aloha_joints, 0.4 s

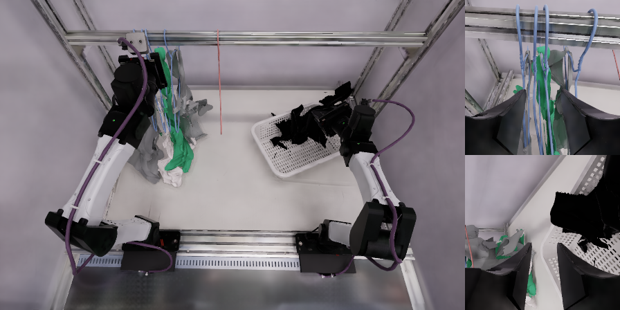R joints -8 71 49 0 -19 55, 394 -278 246, 92 20 -35, -21 -51 -83, 33. L joints -20 71 85 -14 -28 0, 391 257 462, 99 16 -2, 16 -99 -1, 44. Camera -178 4 957, 50 2 -87, 2 -100 -1
[-0.345, 1.243, 1.483, -0.242, -0.493, 0.003, 0.50, -0.135, 1.236, 0.862, -0.008, -0.326, 0.966, 0.37]

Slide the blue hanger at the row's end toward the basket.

[-0.196, 1.234, 1.464, -0.231, -0.323, -0.010, 0.50, -0.138, 1.256, 0.769, 0.068, -0.317, 0.936, 0.37]
